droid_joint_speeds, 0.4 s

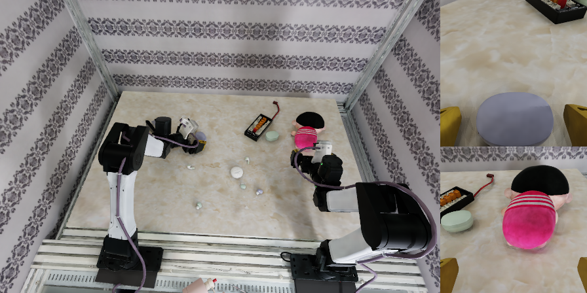R joints 1 89 18 51 1 2, 380 -305 101, 94 -1 -34, -2 -100 -1, 93. L joints -3 130 64 34 44 22, 492 133 27, 52 -76 -39, -82 -58 2, 79. Camera -122 17 837, 57 2 -82, 5 -100 1

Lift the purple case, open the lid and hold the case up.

[0.00, 0.00, 0.00, 0.00, 0.00, 0.00, 0.00, -0.01, -0.01, -0.01, 0.02, -0.02, -0.02, 0.21]
